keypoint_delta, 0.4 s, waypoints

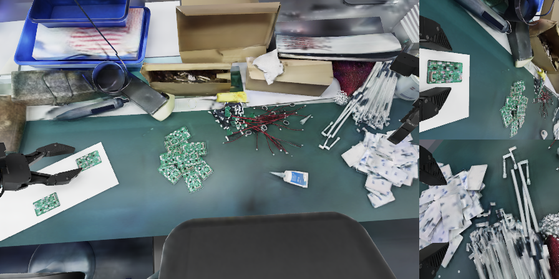R 542 699 205, -2 94 -35, 72 26 65, 91. L -398 738 133, 67 67 33, 46 -1 -89, 62. Camera 777, 0 97 26, 100 0 0

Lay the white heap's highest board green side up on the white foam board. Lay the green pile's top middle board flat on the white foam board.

R500500500496499497503502503 L585429517474527458475542468
